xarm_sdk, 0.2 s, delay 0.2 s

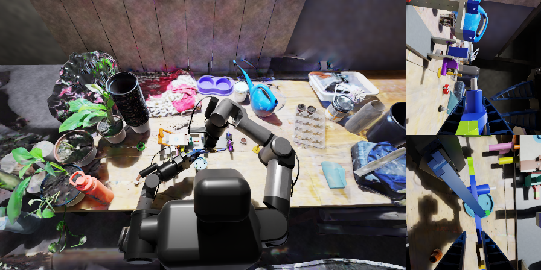R 399 -9 187, -13 26 -96, 99 -2 -14, 19. L 399 26 148, 57 -82 -4, 14 6 99, 20. Camera -89 27 1154, 51 -2 -86, -3 -100 1
right.set_servo_cartesian([399.0, -8.8, 187.0, -171.4, -14.7, 86.4])
right.set_gripper_position(164)
left.set_servo_cartesian([399.3, 25.9, 148.3, 92.1, 8.5, 35.3])
left.set_gripper_position(167)

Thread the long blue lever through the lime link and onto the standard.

right.set_servo_cartesian([391.7, -18.2, 195.5, -159.8, -24.5, 60.3])
right.set_gripper_position(173)
left.set_servo_cartesian([391.3, 21.2, 147.8, 89.8, 15.1, 46.9])
left.set_gripper_position(0)
